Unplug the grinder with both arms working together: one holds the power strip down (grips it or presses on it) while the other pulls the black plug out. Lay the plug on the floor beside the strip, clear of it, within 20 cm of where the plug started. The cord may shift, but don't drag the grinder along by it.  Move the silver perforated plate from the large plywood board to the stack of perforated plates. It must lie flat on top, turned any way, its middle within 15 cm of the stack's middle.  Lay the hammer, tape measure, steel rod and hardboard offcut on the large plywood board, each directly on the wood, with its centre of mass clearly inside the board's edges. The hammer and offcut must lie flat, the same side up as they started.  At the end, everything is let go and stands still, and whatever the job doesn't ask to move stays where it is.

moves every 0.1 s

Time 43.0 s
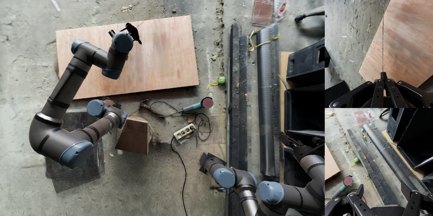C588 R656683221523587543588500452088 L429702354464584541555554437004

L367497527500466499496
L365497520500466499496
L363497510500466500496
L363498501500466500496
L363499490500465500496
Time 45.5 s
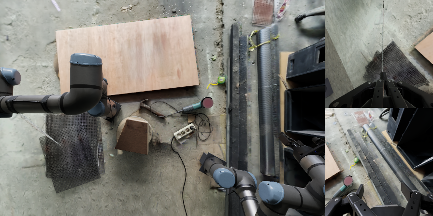C588 R656683221523587543588500452088 L276702261467584458553553566004

L494504365500470501496
L504506367500470501496
L512507369500471500496
L521509371500472500496
L527510373500473500496
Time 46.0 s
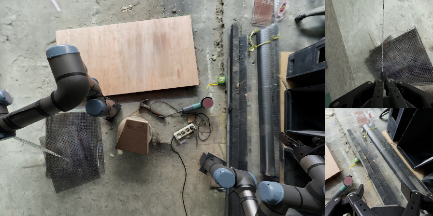C588 R656683221523587543588500452088 L276704217483584449528554580004

L532511374500473500496
L536511375500474501496
L536511380500475501496
L536511385500476501496
L531509402500479500496
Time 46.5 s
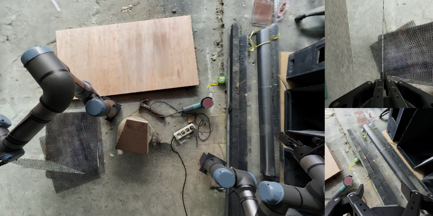C588 R656683221523587543588500452088 L286708180497584446505554584004

L526507418500482500496
L517505444500488500496
L511502464500492500496
L505501480500496500496
L502500490
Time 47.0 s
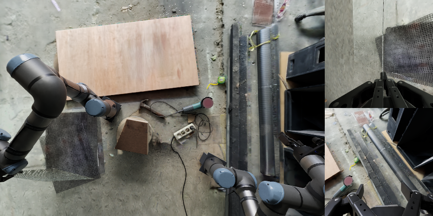C588 R656683221523587543588500452088 L292709164504585447495553584004

L501499495
L500499498
hold
hold
hold
R497513511499505502500 L493510499
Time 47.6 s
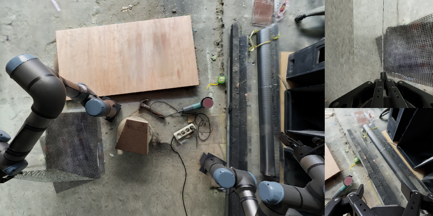C588 R656683221523587543588500452088 L292709162504584447494554584004

R494525523498509504500 L486521497
R489544540497516506500 L482532504499500500496
R485559553496521508500 L480541512497500500496
R482570563496525510500 L483548535494500500496
R480576568495527510500 L487552555490500500496
